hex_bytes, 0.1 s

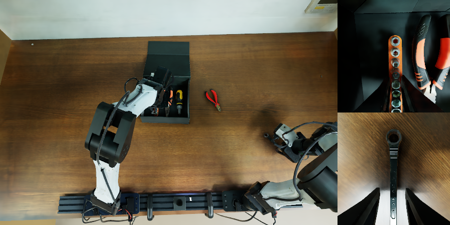R 445 899 181, -19 97 18, 71 1 70, 38. L -62 894 378, -2 97 24, 100 3 -3, 18. Camera 914, -1 94 35, 100 1 0

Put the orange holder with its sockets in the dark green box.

800800800800800800994800800800800800800FFF
